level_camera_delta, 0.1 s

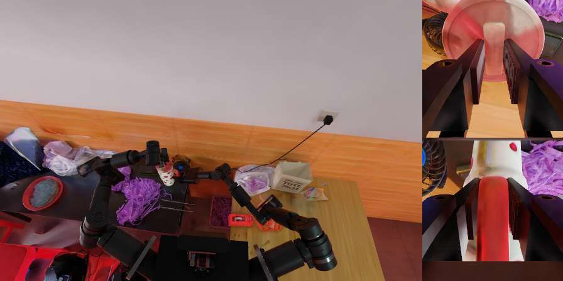R -194 1314 619, -70 65 29, -37 1 -93, 21. L -258 1188 643, -5 97 26, -98 1 -22, 17. Camera 1464, 2 82 57, 100 -3 0

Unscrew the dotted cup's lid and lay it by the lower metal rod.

R500500500500500500488 L504499500499456501486
